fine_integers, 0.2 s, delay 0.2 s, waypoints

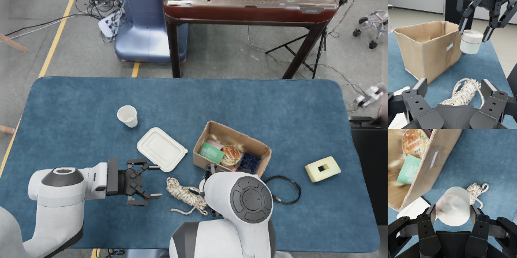R 346 -92 191, 19 14 -97, -97 -11 -20, 51. L 368 64 154, 11 -92 -38, -98 -16 9, 80. Camera 252 -42 870, 39 -1 -92, 2 -100 1
34564,-9215,19055,-21837,19303,-733,5148,36796,6351,15357,16531,-13194,10097,7995

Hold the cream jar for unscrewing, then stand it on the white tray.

36111,-3751,17197,-21792,19619,-203,1130,35763,6252,13718,15830,-12654,11600,8008
